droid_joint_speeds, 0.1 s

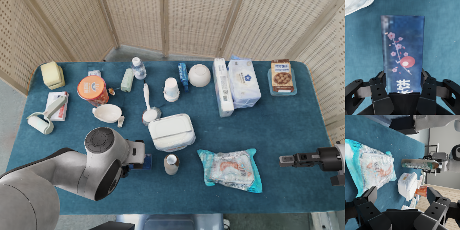R joints -21 19 -21 -125 42 83 66, 372 -363 172, -9 90 -43, -3 43 90, 85. L joints -21 -5 11 -166 2 161 27, 336 183 67, -1 0 -100, -100 -9 1, 51. Camera 234 -2 865, 37 3 -93, 10 -100 0

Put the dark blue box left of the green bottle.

[0.00, 0.00, 0.00, 0.00, 0.00, 0.00, 0.00, 0.00, -0.03, 0.24, 0.00, 0.02, -0.14, 0.22, 0.10, 0.88]
